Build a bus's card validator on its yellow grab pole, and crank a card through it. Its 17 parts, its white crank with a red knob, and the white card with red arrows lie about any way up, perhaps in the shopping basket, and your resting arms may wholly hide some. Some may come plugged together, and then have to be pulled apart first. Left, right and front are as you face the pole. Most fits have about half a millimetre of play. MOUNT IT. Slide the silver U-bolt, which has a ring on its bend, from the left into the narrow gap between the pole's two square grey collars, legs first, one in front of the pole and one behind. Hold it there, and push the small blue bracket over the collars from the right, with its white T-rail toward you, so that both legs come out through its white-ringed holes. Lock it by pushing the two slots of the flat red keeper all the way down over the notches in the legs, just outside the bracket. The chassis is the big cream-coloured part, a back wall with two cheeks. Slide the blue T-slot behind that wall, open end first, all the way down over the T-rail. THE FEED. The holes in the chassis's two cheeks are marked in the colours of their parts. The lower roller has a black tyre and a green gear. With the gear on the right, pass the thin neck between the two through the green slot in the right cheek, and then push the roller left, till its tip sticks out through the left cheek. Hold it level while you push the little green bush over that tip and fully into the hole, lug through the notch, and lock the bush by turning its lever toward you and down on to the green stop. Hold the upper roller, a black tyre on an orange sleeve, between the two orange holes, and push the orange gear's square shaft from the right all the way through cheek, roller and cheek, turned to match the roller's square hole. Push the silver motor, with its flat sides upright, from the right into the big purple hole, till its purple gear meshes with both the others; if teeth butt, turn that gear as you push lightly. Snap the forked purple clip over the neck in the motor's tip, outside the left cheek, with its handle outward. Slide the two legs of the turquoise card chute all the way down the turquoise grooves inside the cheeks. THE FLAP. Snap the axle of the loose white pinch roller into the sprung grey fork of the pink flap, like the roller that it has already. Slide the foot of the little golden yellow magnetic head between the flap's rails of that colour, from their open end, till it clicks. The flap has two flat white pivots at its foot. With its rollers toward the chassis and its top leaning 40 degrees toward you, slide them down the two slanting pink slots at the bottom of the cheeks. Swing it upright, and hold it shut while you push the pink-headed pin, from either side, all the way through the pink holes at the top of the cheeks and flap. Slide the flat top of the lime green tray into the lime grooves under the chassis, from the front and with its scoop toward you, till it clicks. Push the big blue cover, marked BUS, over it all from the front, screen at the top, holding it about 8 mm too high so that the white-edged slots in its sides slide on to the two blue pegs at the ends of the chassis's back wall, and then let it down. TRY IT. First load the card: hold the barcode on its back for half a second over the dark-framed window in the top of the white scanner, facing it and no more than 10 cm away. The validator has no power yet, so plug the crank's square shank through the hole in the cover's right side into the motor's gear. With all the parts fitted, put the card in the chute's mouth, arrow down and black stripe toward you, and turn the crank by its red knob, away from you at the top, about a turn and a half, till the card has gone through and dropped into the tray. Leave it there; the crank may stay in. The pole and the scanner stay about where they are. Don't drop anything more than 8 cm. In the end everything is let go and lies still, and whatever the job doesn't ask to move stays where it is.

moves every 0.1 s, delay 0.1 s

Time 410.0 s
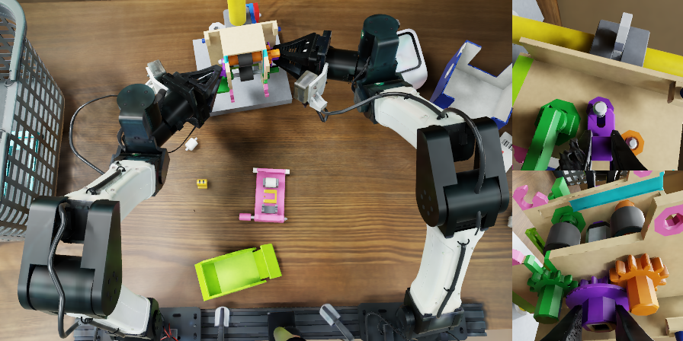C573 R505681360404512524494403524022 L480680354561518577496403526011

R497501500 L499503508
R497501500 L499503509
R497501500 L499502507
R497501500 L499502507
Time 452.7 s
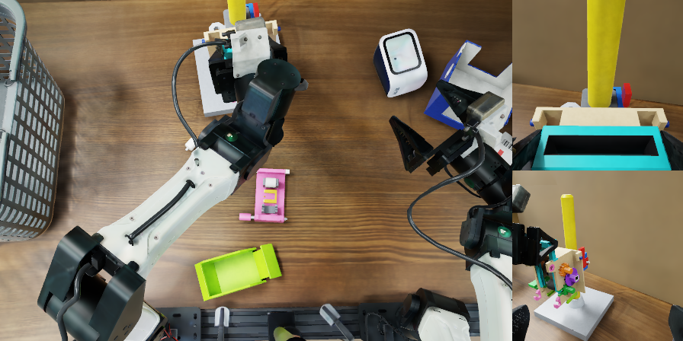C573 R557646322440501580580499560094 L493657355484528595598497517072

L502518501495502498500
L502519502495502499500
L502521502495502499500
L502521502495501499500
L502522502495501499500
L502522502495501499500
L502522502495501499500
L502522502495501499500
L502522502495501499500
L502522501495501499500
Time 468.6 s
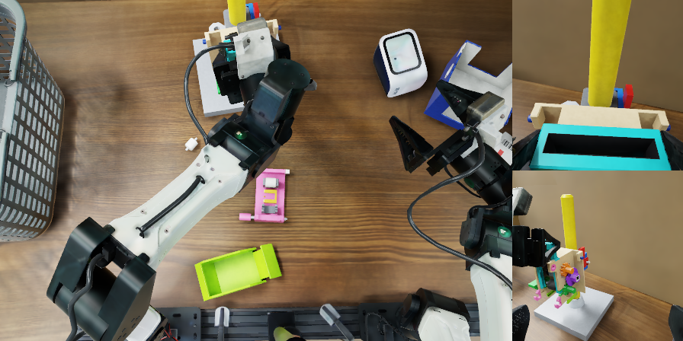C573 R557646322440501580580499560094 L494658355479526594597494523072

L502517499497501502500
L502516499497500502500
L502516499497499502500
L502517499498500502500
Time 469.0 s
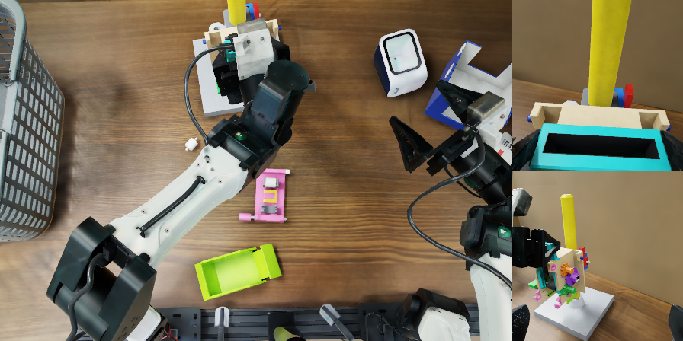C573 R557646322440501580580499560094 L494658355479526594597494523072

L501517500498501501500
L501518500497501501500
L500518500497501501500
L500518500497501501500
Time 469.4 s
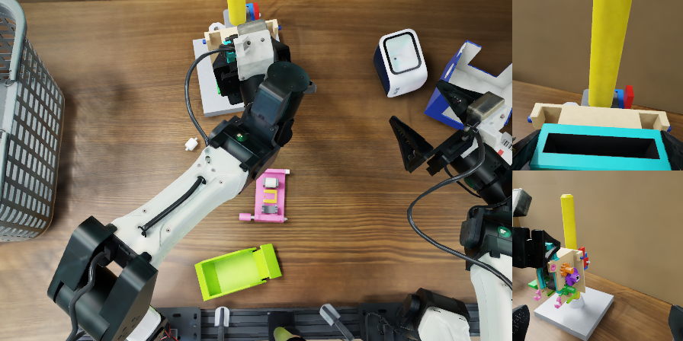C573 R557646322440501580580499560094 L494658355478524595597494524072

L500518500497501501500
L500518500496501501500
L500518500496501501500
L501518500496501501500
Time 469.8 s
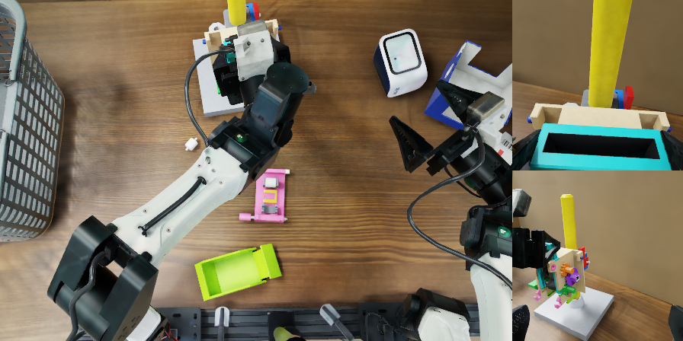C573 R557646322440501580580499560094 L494658355478524595597494524072

L501518500496501501500
L500518500496501501500
L500518500496501501500
L500518500496501501500
L500518500496501501500
L500518500496501501500
L501518500496501501500
L501518500496501501500
L502517498496501501500
L503516497496501501500
L503516496496501501500
L503516496496501501500
L503516495496501501500
L503516495496501501500
L503516494496501501500
L503516494496501501500
L502516495496501501500
L500517497496501501500
L500517497496501501500
L502518497496501501500
L502518497496501501500
L502517497496501501500
L502518498496501501500
L502517498496501501500
L502517497496501501500
L503517496496501501500
L502517497496501501500
L501517499496501501500
L501517499496501501500
L501517499496501501500
L501517499496501501500
L501517499496501501500
L501517499496501501500
L501517499496501501500
L501517499496501501500
L501517499496501501500
L501517499496501501500
L501517499496501501500
L501517499496501501500
L501517499496501501500
L501517499496501501500
L501517499496501501500
L501517499496501501500
L502509499498501501490
L502500498500500500490
L502500498500500500514
L502501498500500500507
L501500498
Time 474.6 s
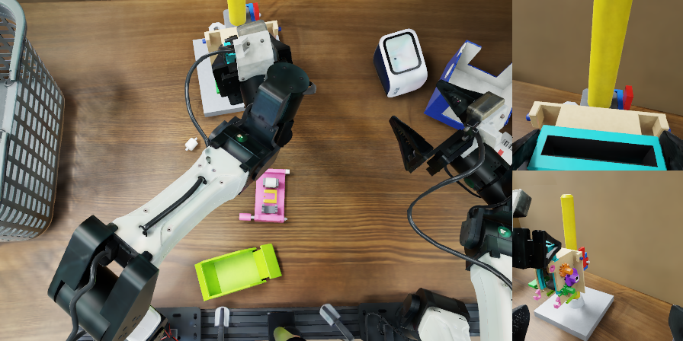C573 R557646322440501580580499560094 L495660356479525595597491523082

L499495497
L500494497500501504500
L500494497500501504500
L500494497500501504500
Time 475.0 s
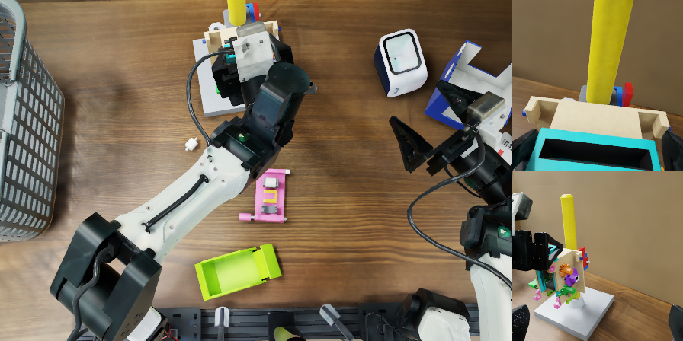C573 R557646322440501580580499560094 L494660356479525594597491524079

L499494497500500504500
L498495498500500503500
L498495498
L499494498
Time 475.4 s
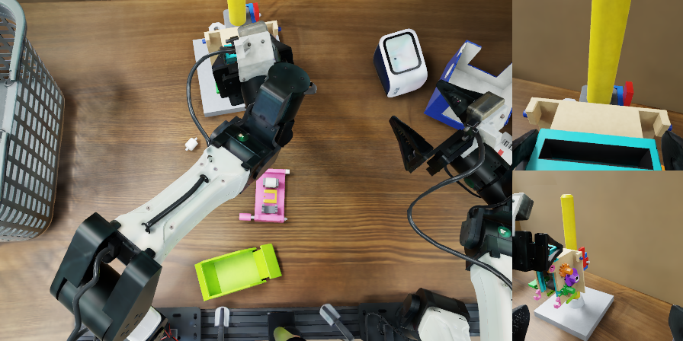C573 R557646322440501580580499560094 L494660356479525594597494524079

L499495498
L499494499
L499494499
L499494499
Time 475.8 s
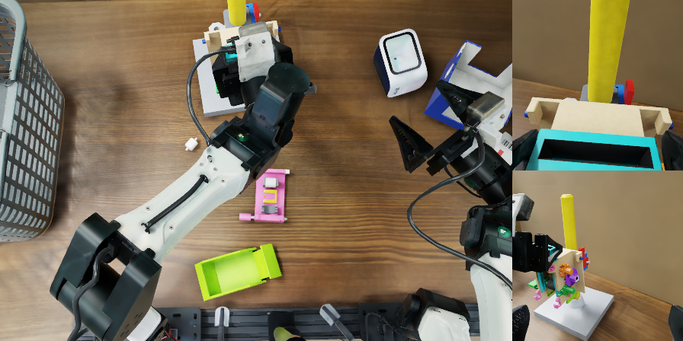C573 R557646322440501580580499560094 L494660355479525594597495523079

L500495499
L500497500
hold
hold
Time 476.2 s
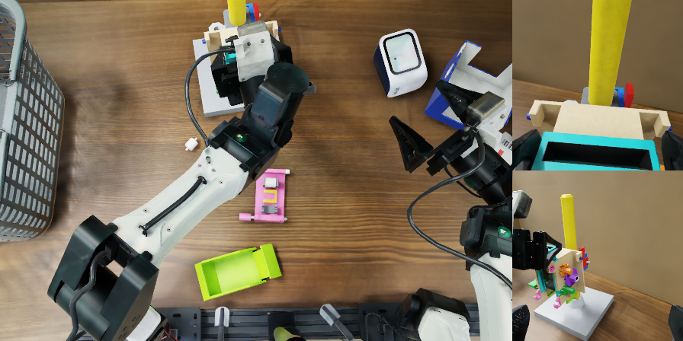C573 R557646322440501580580499560094 L494659355479525594597494523079

L500499500501500499508
L500499500501500499508
hold
hold
hold
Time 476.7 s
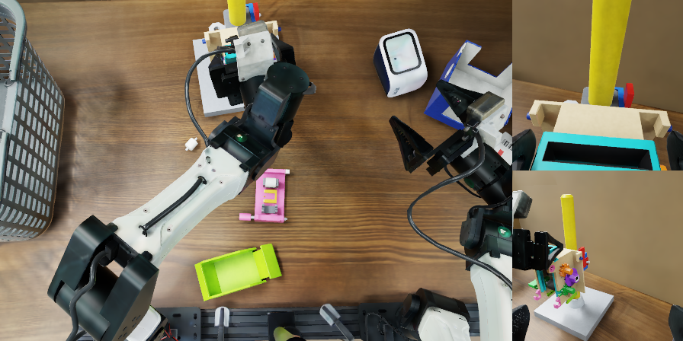C573 R557646322440501580580499560094 L494659355479525595597494523086

hold
L501500494
L502500488
L502500485
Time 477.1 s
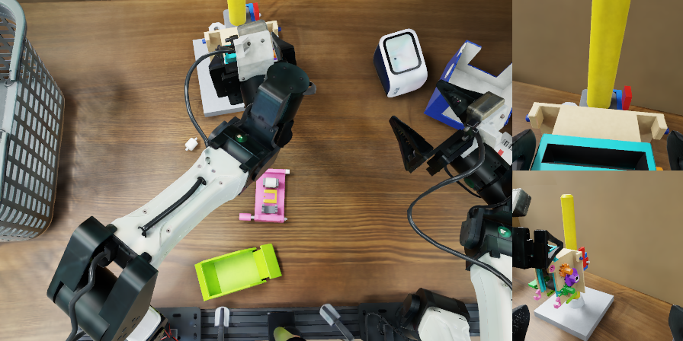C573 R557646322440501580580499560094 L495657354480524595597493522086

L500502486
L498505488498498502500
L498507489497498502500
L498507489498498502500
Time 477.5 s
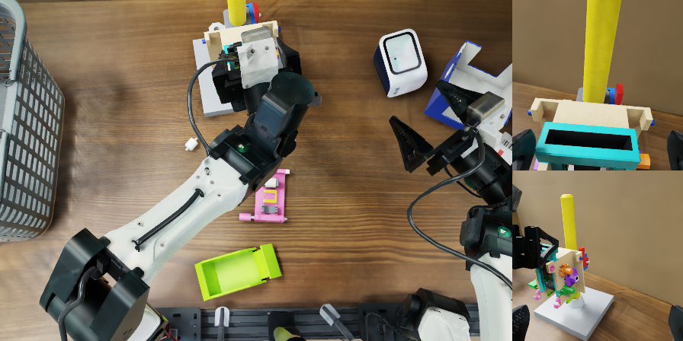C573 R557646322440501580580499560094 L496656350481523595597493521086

L497506490498498501500
L497505490498498501500
L497506493499498501500
L497507495
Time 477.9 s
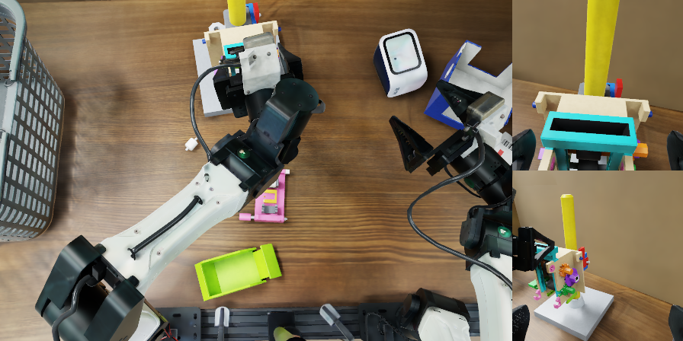C573 R557646322440501580580499560094 L497655348481524595597492522086

L496509497498498502500
L496507499499498501500
L497506499
L497507499
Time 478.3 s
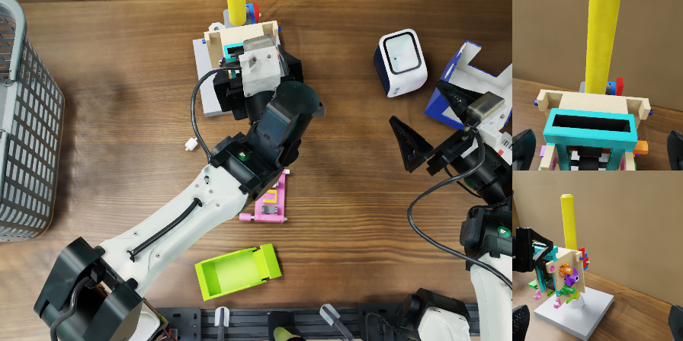C573 R557646322440501580580499560094 L497655347480524595597493522086

L497506499
L498505499
L499503500
hold
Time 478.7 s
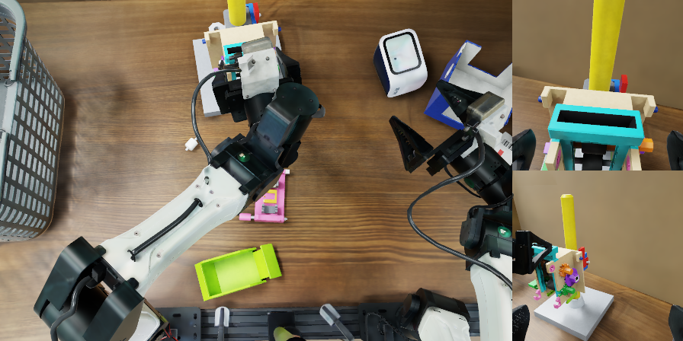C573 R557646322440501580580499560094 L496656347479524595597493523086

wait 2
L493501489495500499500
L485501477492501498500
L474499476490500494500
L469498480490500489500
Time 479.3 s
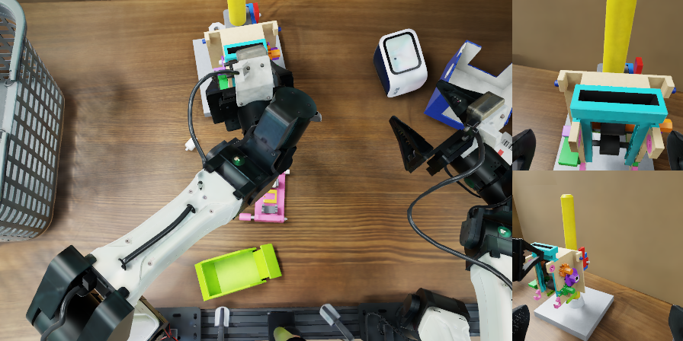C573 R557646322440501580580499560094 L491659341477533592597499525086

L468504486489500488500
L466513488487499488471
L469517487485499487471
L478515489487500488486
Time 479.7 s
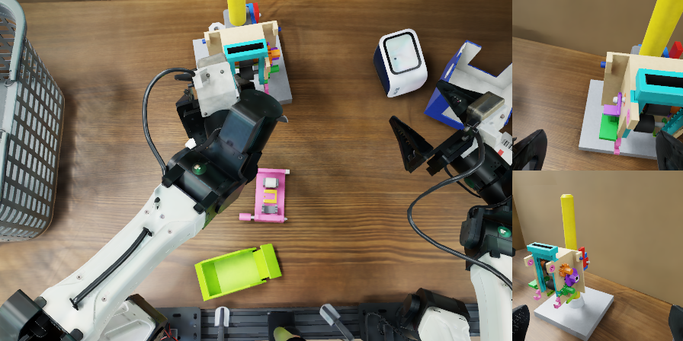C573 R557646322440501580580499560094 L478661335477548585596495529058

L481517489486499486500
L482522488483498486500
L483525490481496485500
L488523494482495484500
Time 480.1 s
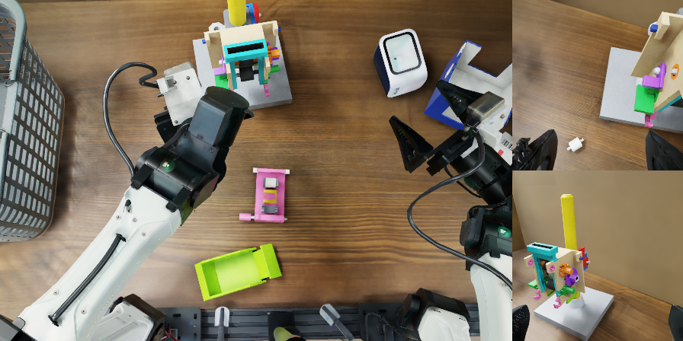C573 R557646322440501580580499560094 L468670329478565572593493535058

L495519500483493483500
L499520505483493483500
L501524508482492484500
L502525509482491485500
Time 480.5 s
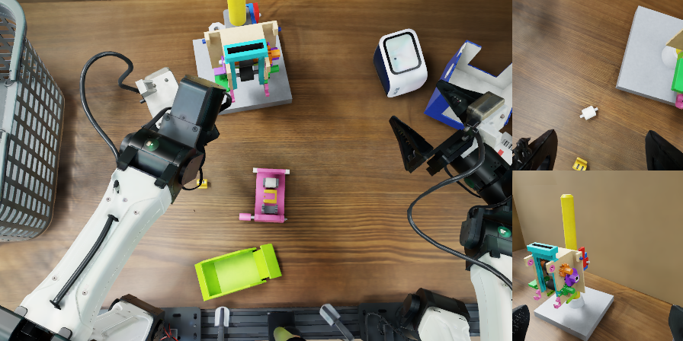C573 R557646322440501580580499560094 L464678327481581555589490545058

L503527512482490485500
L504528515483489485500
L503530516483488486500
L504531515483487486500
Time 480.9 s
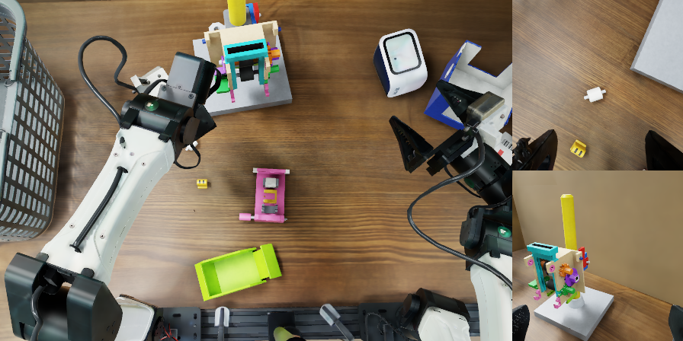C573 R557646322440501580580499560094 L463689330485593535582492557058

L503533514483486486500
L502535513483486487500
L502534511484486488500
L502531509487488489500
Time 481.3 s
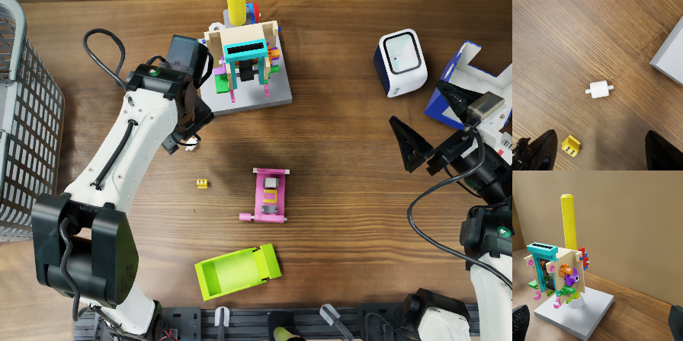C573 R557646322440501580580499560094 L462701332490599514572498569058

L502526508490489490500
L502518507492492492500
L502515507494494493500
L502513506496495494500
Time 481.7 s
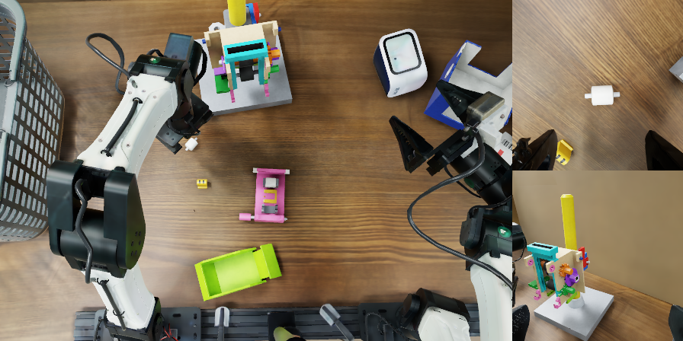C573 R557646322440501580580499560094 L462708333495600504566500575058

L501513506497496495500
L501512505497496496500
L501513505497496496500
L500514506497496496500
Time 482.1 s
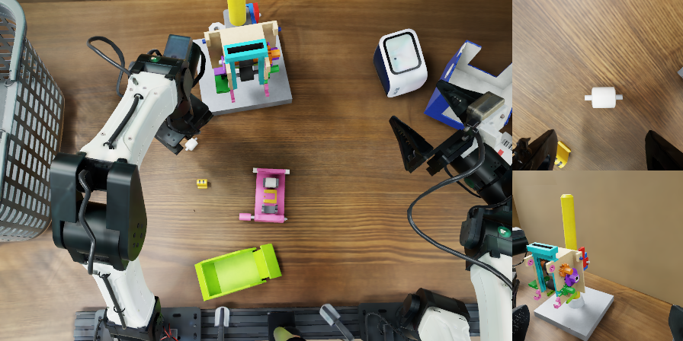C573 R557646322440501580580499560094 L462711332497600501564501577058

L500514506497497496500
L500512505498497497500
L500509505499498497500
L500506504499498497500
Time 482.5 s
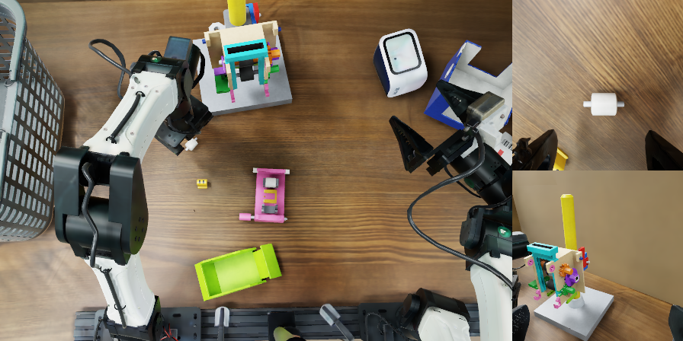C573 R557646322440501580580499560094 L461713333497600501563501578058

L500506503498498497500
L500506502498498497500
L500506502498498497500
L500505503498499498500
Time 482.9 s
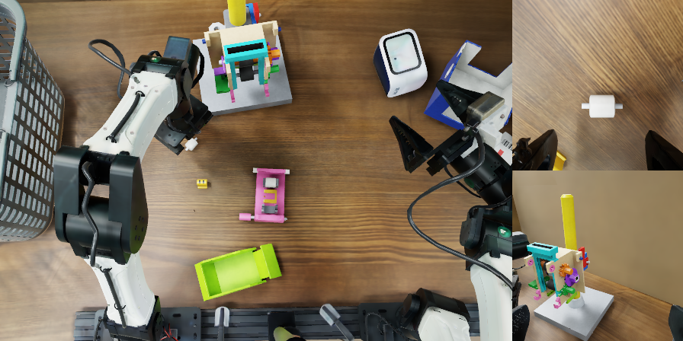C573 R557646322440501580580499560094 L461714333498600500562502578058

L501502503
L501499503
L500497502
L500498501
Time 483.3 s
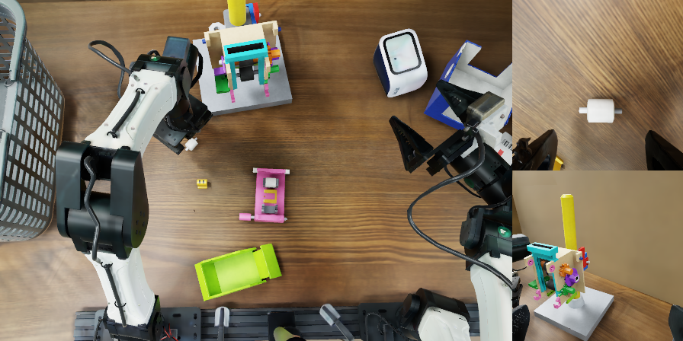C573 R557646322440501580580499560094 L461715334499600499562501579058

hold
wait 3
L501505499
L503511499
L503516497
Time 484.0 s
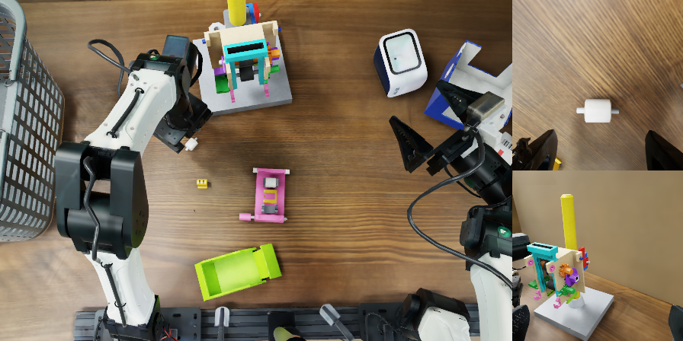C573 R557646322440501580580499560094 L462715335500600500562500579058

L503521494499500500500
L502523490
L501522489496500501500
L501520490497500501500
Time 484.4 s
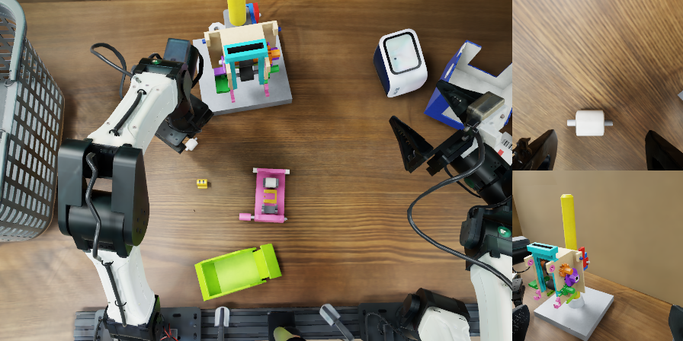C573 R557646322440501580580499560094 L462719336500600502561499579058

L501516491
L501515490
L501516491497500500500
L501518491497500500500
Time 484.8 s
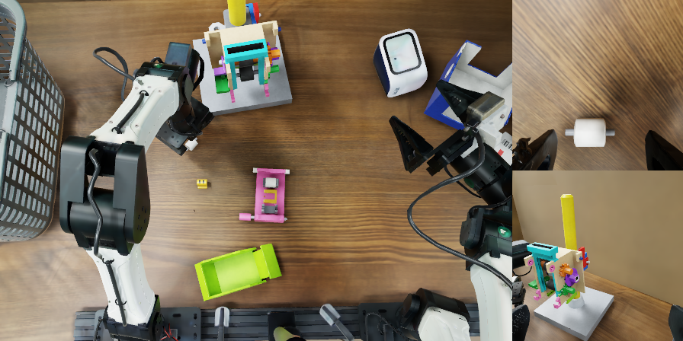C573 R557646322440501580580499560094 L462721336500600502561498579058

L501518490497500500500
L500514490497500501500
L500511490497500501500
L500510491497500501500
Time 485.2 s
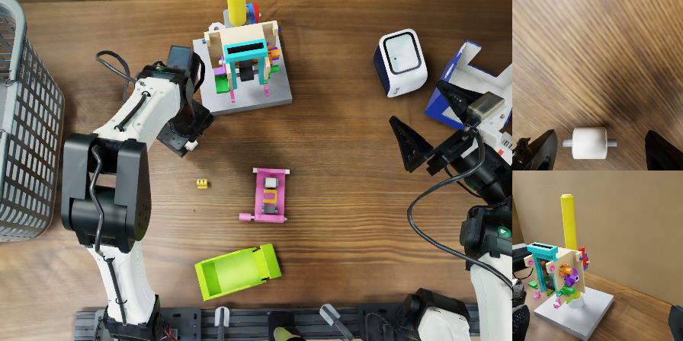C573 R557646322440501580580499560094 L462723336500600502561499579058

L501509491497500500500
L501509491497500500500
L501509491
L501508492
L501505495
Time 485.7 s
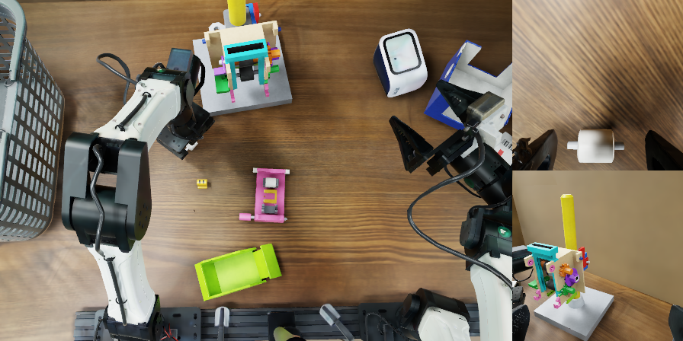C573 R557646322440501580580499560094 L462725334500600500561500579058

L501502498
hold
hold
L500500500500500500460
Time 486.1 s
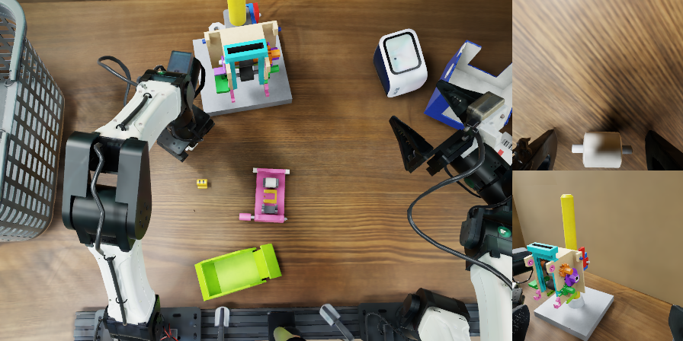C573 R557646322440501580580499560094 L462726333500600499561501579058

L500500500500500500460
L500500500500500500464
L500500500500500500465
L500500500500500500465
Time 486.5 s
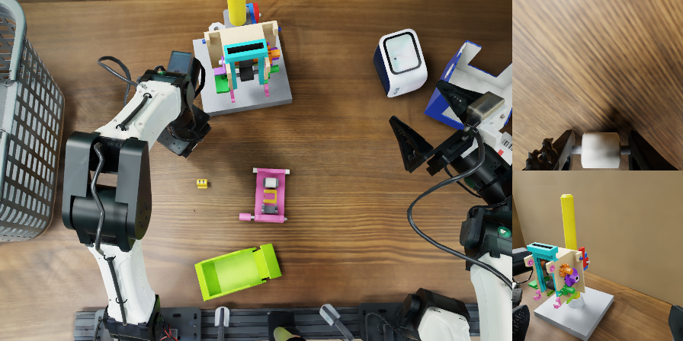C573 R557646322440501580580499560094 L462726333500600499561501579035

L500500500500500500465
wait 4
L503483499500502500490
L506467497500503500490
L516451490502508500490
L526437492508513498490
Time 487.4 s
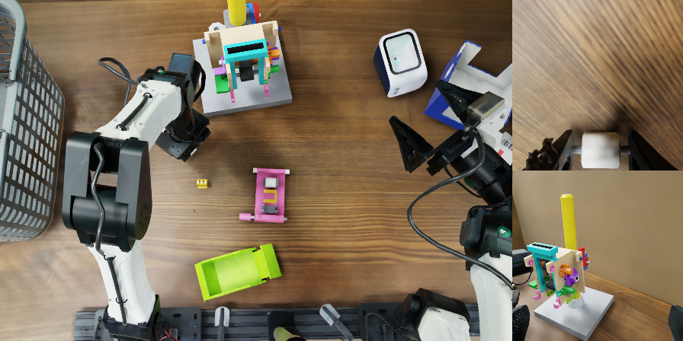C573 R557646322440501580580499560094 L462724328498600491562508578035

L531438488511517497490
L530448484511519497490
L525464479508518498490
L524476470504519499490
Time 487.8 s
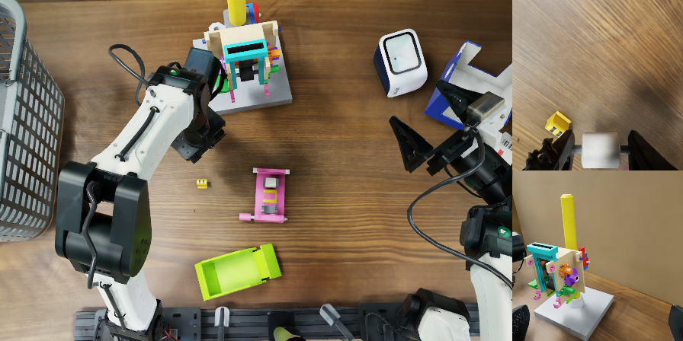C573 R557646322440501580580499560094 L472709323500600500574500567035

L524480468503521499490
L520481474504518499490
L522482475504519498490
L524483473503521499490
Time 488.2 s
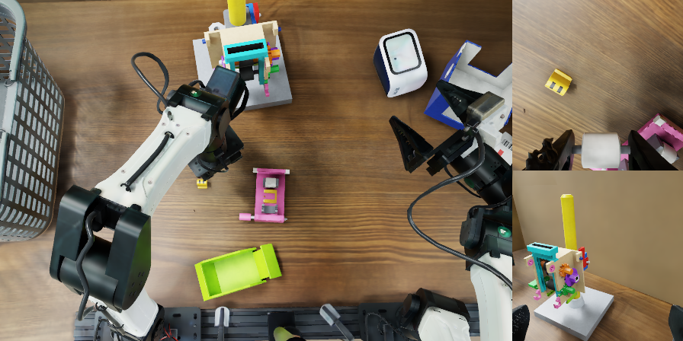C573 R557646322440501580580499560094 L480706314500600501585499553035

L518486479502517499490
L521487482503518499490
L525488481502521499490
L533490479502525499490
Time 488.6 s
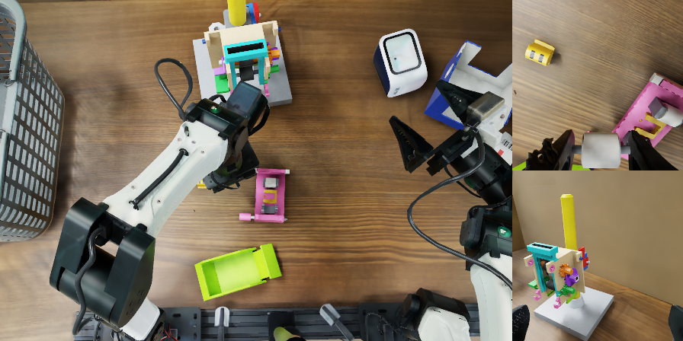C573 R557646322440501580580499560094 L488706307501600500593499536035

L536491480501526499490
L537496483501525500490
L536501486501524500490
L529502492501519500490
